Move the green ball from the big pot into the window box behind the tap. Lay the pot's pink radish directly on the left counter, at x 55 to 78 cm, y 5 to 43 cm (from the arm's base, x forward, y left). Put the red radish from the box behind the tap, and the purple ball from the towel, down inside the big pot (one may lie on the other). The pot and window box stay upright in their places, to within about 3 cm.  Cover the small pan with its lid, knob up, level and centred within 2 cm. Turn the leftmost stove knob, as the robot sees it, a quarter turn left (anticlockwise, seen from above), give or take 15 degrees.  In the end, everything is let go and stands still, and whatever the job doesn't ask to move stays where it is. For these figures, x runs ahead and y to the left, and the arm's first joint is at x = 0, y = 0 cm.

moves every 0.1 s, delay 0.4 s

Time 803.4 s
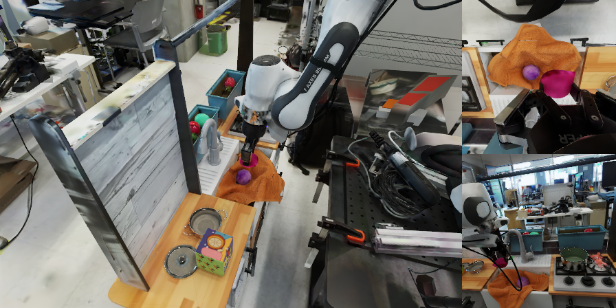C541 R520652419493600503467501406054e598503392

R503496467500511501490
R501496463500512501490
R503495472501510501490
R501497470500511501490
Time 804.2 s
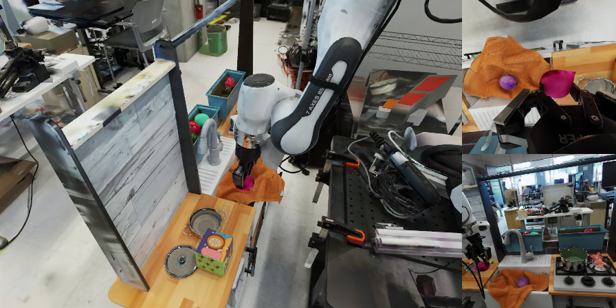C541 R515655396494600502455499411054e592503380

R497517473500508502490
R495521478501507502490
R493525485501506502490
R492525490502505502490
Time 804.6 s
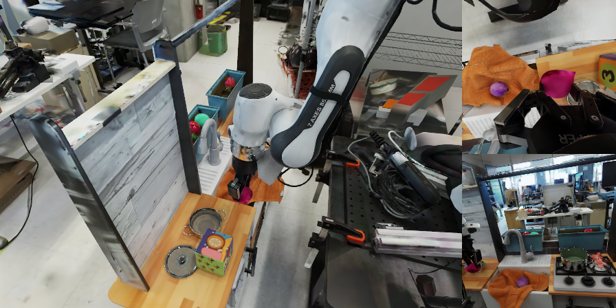C541 R513656384495600501449498414054e590503374

R491522494501505502490
R493515500501505502490
R494512503501505502490
R495510504502505502490
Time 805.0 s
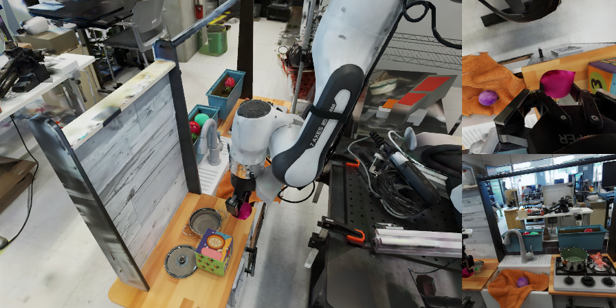C541 R512662375495600501447498415054e586507370

R496508505502505502490
R497509504502504502490
R497509505501504502490
R498507506501504502490
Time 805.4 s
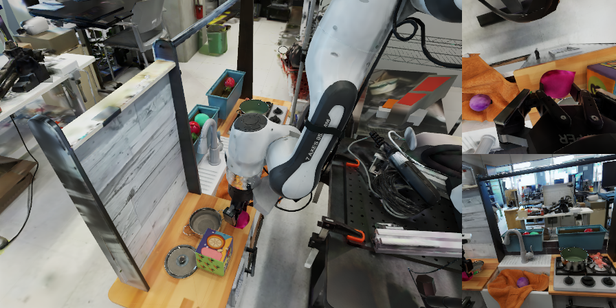C541 R511667372495600500447498415054e583512368

R498507507501505502490
R499508507501505502490
R499507508501505502490
R499505508501504502490
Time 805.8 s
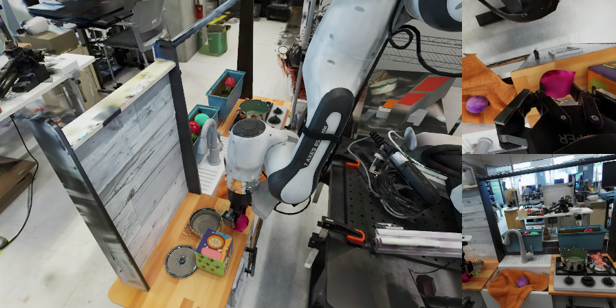C541 R510670371495600501447498415054e582514367

R499502508501504502490
R499500507502504502490
R499499507502504502490
R499499507502504502516
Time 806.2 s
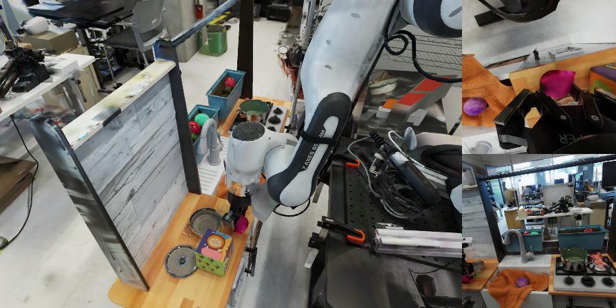C541 R510672371496600501447498415054e582516367

R500499505501504502516
R501499503500503501516
R503499501500502500510
R504499500
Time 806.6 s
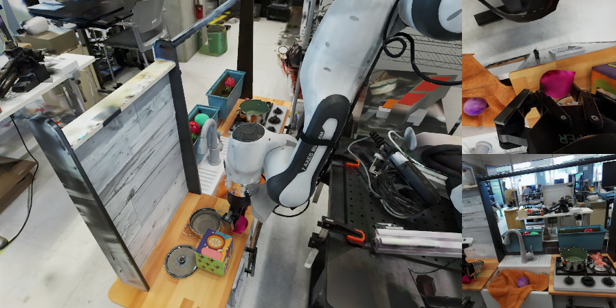C541 R510672372495600501446498416054e581517367

R504499500
R503499499
R502498499
R501498500
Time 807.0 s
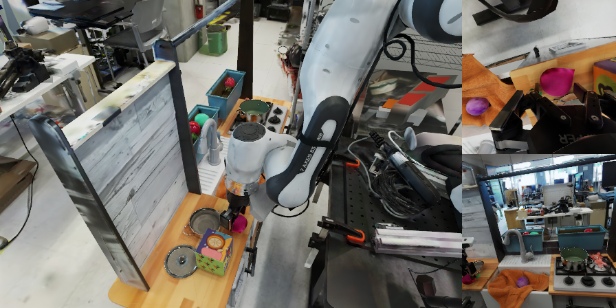C541 R509672373494600502444498417070e581517366

R500498500
R500498500
R500498500
R500498500
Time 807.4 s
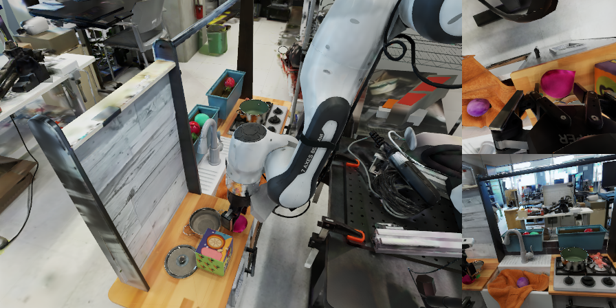C541 R510672373494600502444498417070e581517366

R500498500
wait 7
R501484500
R501469501
R487453499500496500466
R475443498501493500466
R465451492501490499469
R460465489501488499479
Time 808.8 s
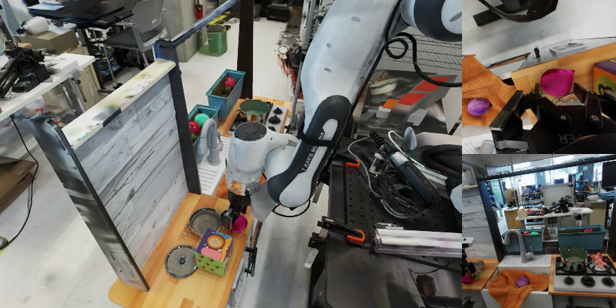C541 R509671373493600502444498417070e582515366

R456480487501487499489
R465494491501489499500
R465503486501491499500
R464509480501493499500
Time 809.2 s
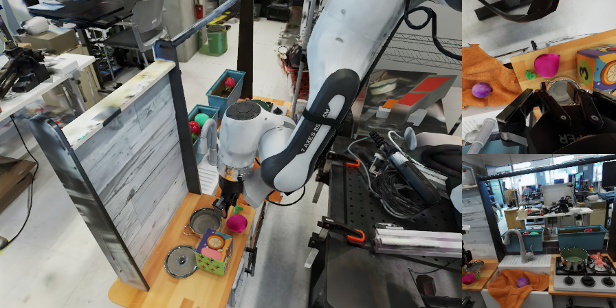C541 R502656372491600503447498415041e585507365

R459512474501494499500
R464513479501495499500
R465515476501497499500
R467516477
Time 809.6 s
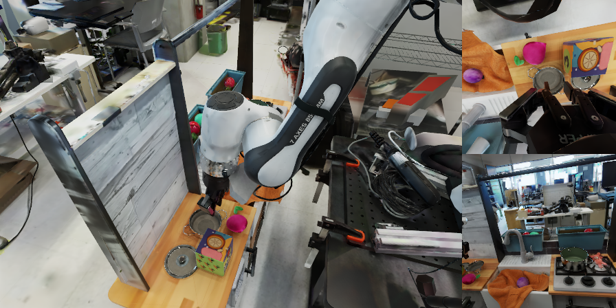C541 R492650366491600502454498411035e584508363

R468516476
R471515477
R475514483
R479513487
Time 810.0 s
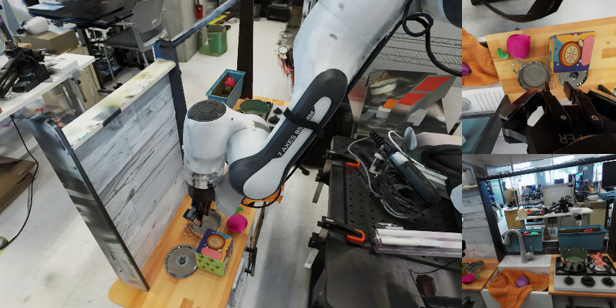C541 R485650359491600502457498410035e582512360

R481512491
R483512493
R485511493
R486511493
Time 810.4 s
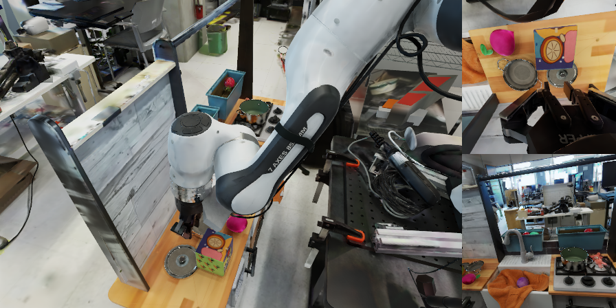C541 R479652351491600503458499409035e580518356

R487511493
R487511493
R488510495
R490510497
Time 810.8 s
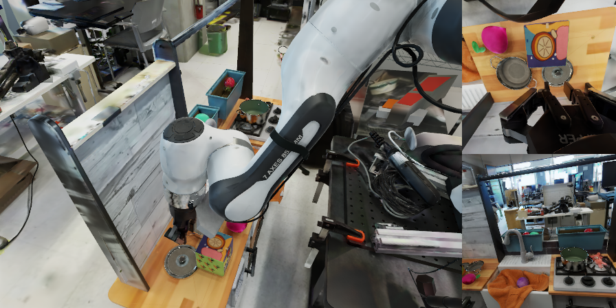C541 R476653348491600503458499409035e579521354

R491509499
R493509501
R494509501
R494509501
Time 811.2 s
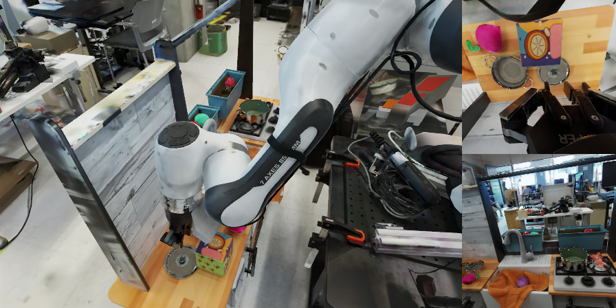C541 R475653346491600503458499409035e578523353

R495508501
R494507501
R494504501
R495501501
